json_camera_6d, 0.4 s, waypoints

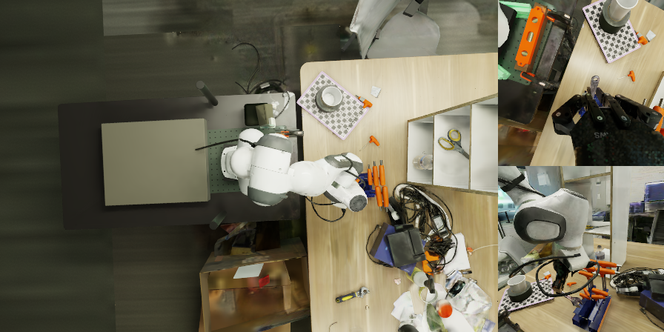R 386 33 1774, -4 -30 95, 91 -39 -8, 15. Camera 1996, -4 1 -100
{"arm": {"position": [0.386, 0.033, 1.774], "rotation": [-0.401, -0.868, -0.291, 0.915, -0.394, -0.085], "gripper": 0.015}}

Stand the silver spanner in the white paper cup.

{"arm": {"position": [0.374, -0.135, 1.715], "rotation": [-0.308, -0.815, -0.491, 0.945, -0.320, -0.062], "gripper": 0.000}}
